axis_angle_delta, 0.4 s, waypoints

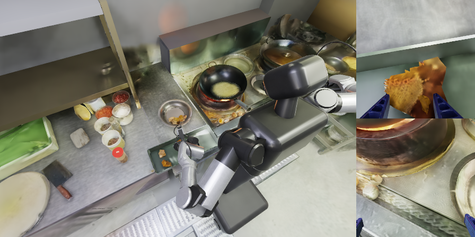R 240 -514 191, 71 40 -57, 49 -87 0, 103. L 278 311 44, 57 -11 -82, -20 -98 -1, 44. Camera -113 541 1048, 48 -26 -84, -47 -88 0

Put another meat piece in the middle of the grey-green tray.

left position: -0.1 0.0 -2.1; rotation: -0.37 0.79 0.48 0.4; gripper: 5.8
